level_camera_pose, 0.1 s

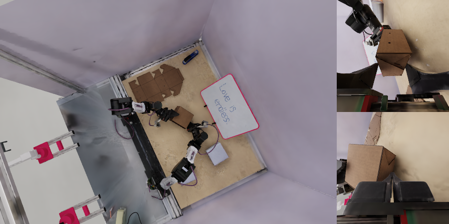R 159 1470 58, -20 38 90, 69 71 -14, 0. L 50 1408 109, 81 37 -45, -33 93 17, 88. Camera 1490, 0 100 9, 100 0 0
R540868264480538590569571486000 L513852277581537455467593517088

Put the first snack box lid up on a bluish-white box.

L512853277580538454467593518089
